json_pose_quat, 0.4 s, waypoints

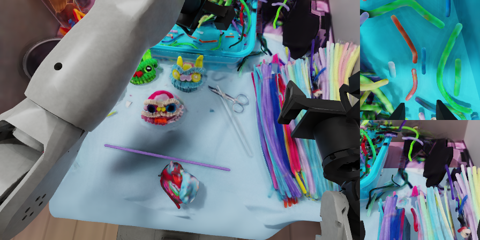R 448 -253 153, 93 -1 -36, -2 -100 -1, 89. L 652 -12 63, 15 -8 -99, -90 41 -17, 25. Camera 253 -38 510, 31 6 -95, 9 -100 -4
{"right": {"position": [0.448, -0.253, 0.153], "rotation": [0.000, 0.824, -0.010, 0.566], "gripper": 0.089}, "left": {"position": [0.652, -0.012, 0.063], "rotation": [0.040, -0.539, 0.838, -0.073], "gripper": 0.025}}

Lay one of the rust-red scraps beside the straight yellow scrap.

{"right": {"position": [0.449, -0.253, 0.155]}, "left": {"position": [0.667, -0.006, 0.056], "rotation": [0.044, -0.531, 0.844, -0.066], "gripper": 0.024}}
